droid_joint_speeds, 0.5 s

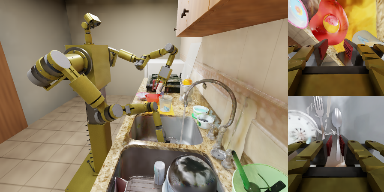R joints -57 99 -161 51 7 -82 -112, 548 -243 65, 26 -30 -92, -11 -95 28, 18. L joints -160 -98 129 -44 -58 117 -104, 484 207 396, -35 -17 -92, 83 -51 -22, 41. Camera 475 -983 763, -9 93 -34, 100 10 0

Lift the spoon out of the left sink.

[-0.08, 0.08, 0.23, -0.03, -0.23, -0.02, -0.12, 0.79, 0.00, 0.00, 0.00, 0.00, 0.00, 0.00, 0.00, 0.48]
